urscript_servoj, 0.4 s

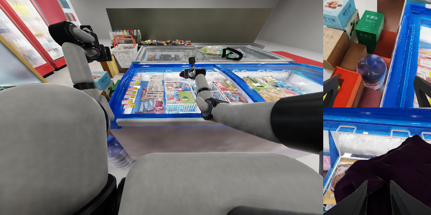R joints -37 -16 19 -62 -19 32 -15, 810 -157 29, 91 11 -40, 12 -99 1, 25. L joints -34 18 28 -110 37 89 19, 621 400 201, 81 25 -54, 29 -96 0, 89. Torso joints 453. Base. Camera 65 61 369, 70 0 -71, -1 -100 0
servoj([-0.6510, -0.2811, 0.3282, -1.0827, -0.3350, 0.5558, -0.2668]) # right
rq_move(183) # right
servoj([-0.5959, 0.3218, 0.4860, -1.9230, 0.6498, 1.5509, 0.3335]) # left
rq_move(2) # left
set_torso([0.453])
set_base([0.000, 0.000, 0.0000])

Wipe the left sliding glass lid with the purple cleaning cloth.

servoj([-0.6516, -0.2811, 0.3287, -1.0789, -0.3349, 0.5536, -0.2668]) # right
rq_move(182) # right
set_base([0.020, 0.000, 0.0000])
